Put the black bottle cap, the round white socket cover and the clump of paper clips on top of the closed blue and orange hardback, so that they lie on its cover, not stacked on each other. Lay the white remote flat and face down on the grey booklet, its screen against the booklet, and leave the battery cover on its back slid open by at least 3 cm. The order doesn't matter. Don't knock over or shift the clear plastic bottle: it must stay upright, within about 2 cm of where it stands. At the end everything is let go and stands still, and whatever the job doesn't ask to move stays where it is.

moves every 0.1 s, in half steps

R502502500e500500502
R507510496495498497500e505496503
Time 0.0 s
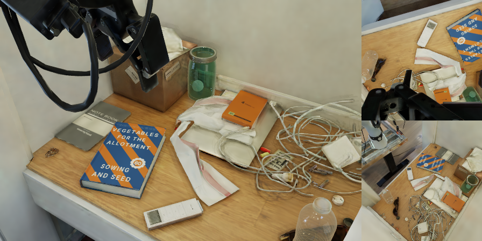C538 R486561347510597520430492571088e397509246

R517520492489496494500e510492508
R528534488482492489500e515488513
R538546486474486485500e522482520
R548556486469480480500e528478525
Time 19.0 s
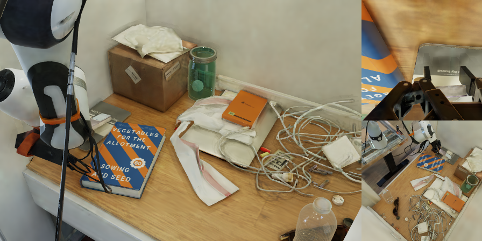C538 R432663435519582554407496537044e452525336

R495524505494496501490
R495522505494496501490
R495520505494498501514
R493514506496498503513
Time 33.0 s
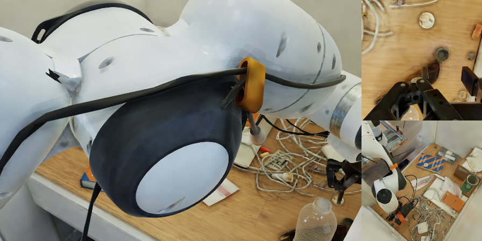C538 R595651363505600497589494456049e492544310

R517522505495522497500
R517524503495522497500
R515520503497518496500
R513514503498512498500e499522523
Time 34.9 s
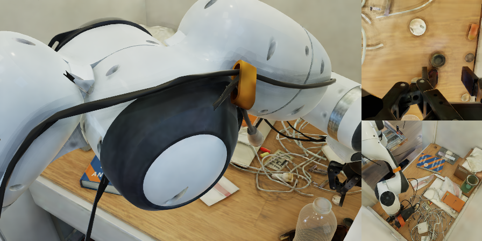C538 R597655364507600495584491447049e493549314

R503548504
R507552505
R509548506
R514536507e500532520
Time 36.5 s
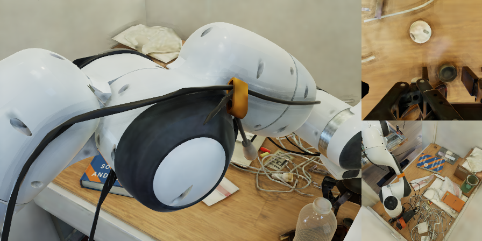C538 R597667364505600494583492445049e493558319

R508506500502494498500
R506504501
R504502501
hold
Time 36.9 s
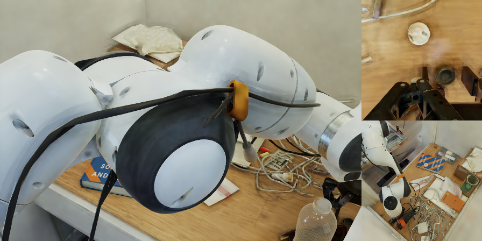C538 R598668364506600494584492447049e493558320

hold
hold
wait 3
R498500498502500500460
R498500498502500500460
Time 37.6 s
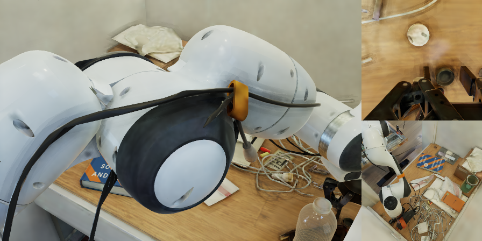C538 R598668364507600494584491447040e493558320

R498500498500500500460
R495502497500500502466
R496502499500500502476
R496502499500500502476
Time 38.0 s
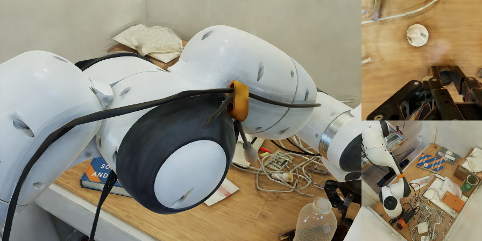C538 R598668364507600495584492447024e493558319

R496502499500500502476
R496502499
R496502499
R496502499
R496502499
R496478499
R496456499
R496426499
R494400499
R478388500498496500490
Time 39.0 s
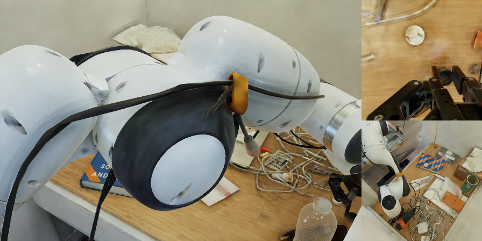C538 R599661365507600496584492447024e493555319

R462390502498492502490
R432414506496486503490
R410436508496480503490e438392507
R394456511495476503490e432394508
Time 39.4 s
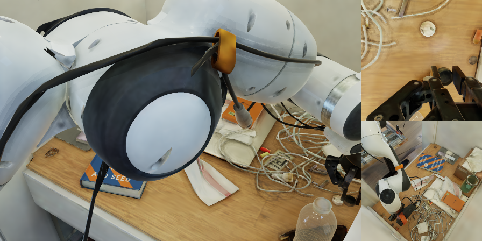C538 R593650368505600497588494453024e488544318

R390468512496474499490
R394474510498474498490
R396474503497474496490
R398472502497474496490
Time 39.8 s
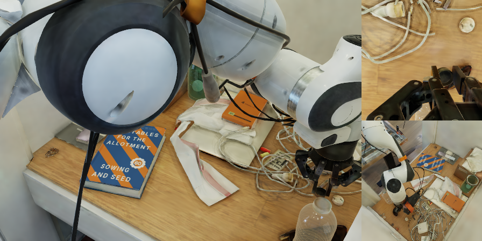C538 R578650372504600497594495466024e481534319

R399472506497474496490
R400472510497472496490
R403472514499472494490
R407472515499472494490
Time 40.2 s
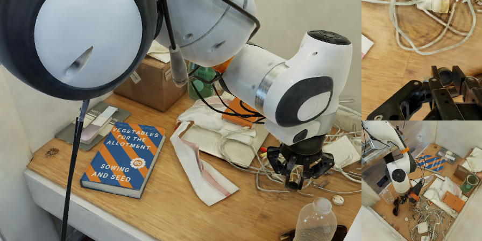C538 R564649376503600498598497479024e474526319

R409474516499472494490
R410474518499472494490
R412476520498472492490
R415476522498472492490
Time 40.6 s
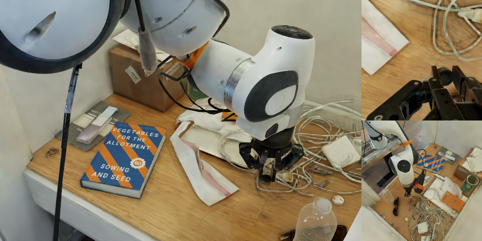C538 R549648381503600499600497493024e469520318

R417478523498470492490
R419478525499470494490
R420478527501472494490
R422478528500472492490
